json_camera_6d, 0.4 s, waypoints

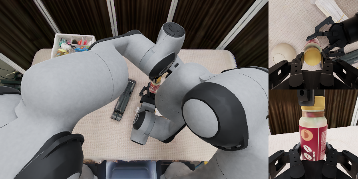R 117 -20 832, 31 -81 50, 95 29 -12, 48. L 119 -63 741, 0 36 93, -68 68 -27, 37. Camera 845, -1 -37 -93
{"right": {"position": [0.117, -0.020, 0.832], "rotation": [0.045, -0.509, -0.859, 0.948, 0.293, -0.123], "gripper": 0.048}, "left": {"position": [0.119, -0.063, 0.741], "rotation": [0.731, 0.637, -0.245, -0.683, 0.680, -0.267], "gripper": 0.037}}

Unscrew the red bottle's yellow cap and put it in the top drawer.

{"right": {"position": [0.117, -0.017, 0.832], "rotation": [0.041, -0.514, -0.856, 0.949, 0.288, -0.127], "gripper": 0.008}, "left": {"position": [0.118, -0.064, 0.734], "rotation": [0.989, -0.138, 0.046, 0.145, 0.919, -0.367], "gripper": 0.000}}
